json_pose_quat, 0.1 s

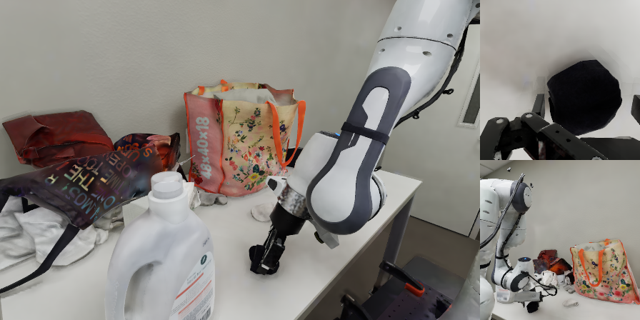R 379 204 23, 25 21 -94, -63 78 1, 88. Camera 31 576 450, 74 -59 -32, -61 -79 6
{"arm": {"position": [0.379, 0.204, 0.023], "rotation": [0.156, -0.328, 0.930, 0.060], "gripper": 0.088}}

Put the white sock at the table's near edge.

{"arm": {"position": [0.392, 0.186, 0.085], "rotation": [0.151, -0.294, 0.942, 0.050]}}
